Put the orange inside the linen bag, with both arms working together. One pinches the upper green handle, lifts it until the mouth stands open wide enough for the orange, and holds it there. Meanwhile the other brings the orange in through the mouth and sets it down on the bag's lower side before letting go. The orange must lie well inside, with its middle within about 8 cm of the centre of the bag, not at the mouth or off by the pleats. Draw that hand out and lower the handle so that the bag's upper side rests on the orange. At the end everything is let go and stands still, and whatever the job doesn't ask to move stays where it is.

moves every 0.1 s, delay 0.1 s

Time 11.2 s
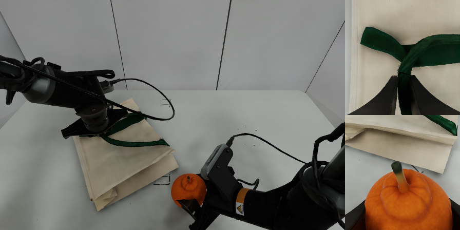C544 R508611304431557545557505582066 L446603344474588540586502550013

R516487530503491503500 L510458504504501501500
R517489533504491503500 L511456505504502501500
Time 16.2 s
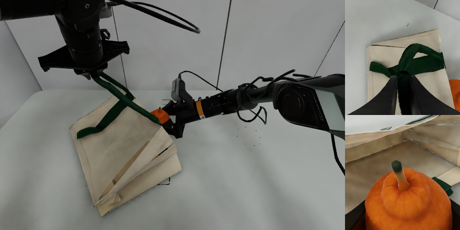C544 R485608356408539504505501600067 L453559348472582550589502546013

R475512495499499498500
R476512496
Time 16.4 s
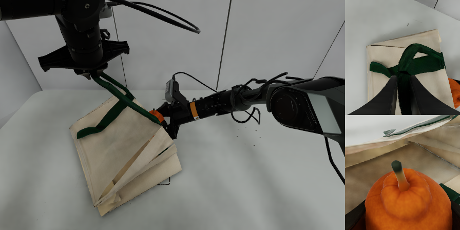C544 R479608355408539502503501600067 L453559348472582550589502546013

R479513496499499498500
R483514498
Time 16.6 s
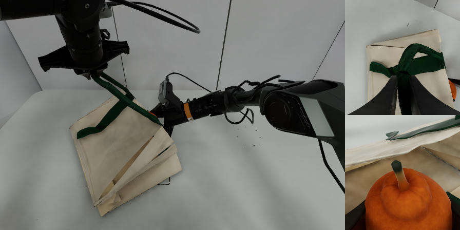C544 R475609353408539501501501600067 L453559348472582550589502546013

R486515500499500498500
R490515500
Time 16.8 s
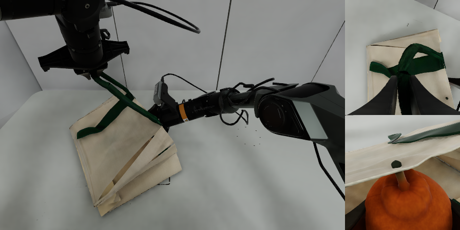C544 R472609353408539500500501600067 L453559348472582550589502546013

R492514500499500498500
R494515500
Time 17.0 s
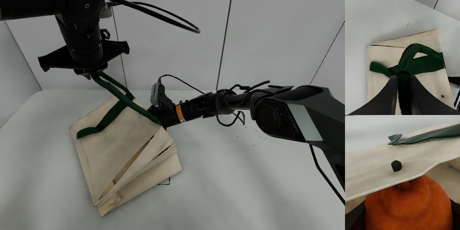C544 R470610352408539499500502600067 L453559348472582550589502546013

R494515500
R494515499500500497500
